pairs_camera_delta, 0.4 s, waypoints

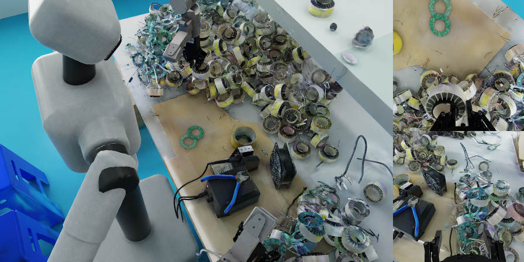R 154 249 762, 56 -12 82, 72 56 -41, 70. L -6 -235 1177, 6 62 78, -88 -34 34, 17. Camera 1018, 0 -60 -80

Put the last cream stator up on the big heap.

L: position x=+7 y=-102 z=+41 rotation rx=-1.3 ry=+7.8 rz=+4.5 grip=-17
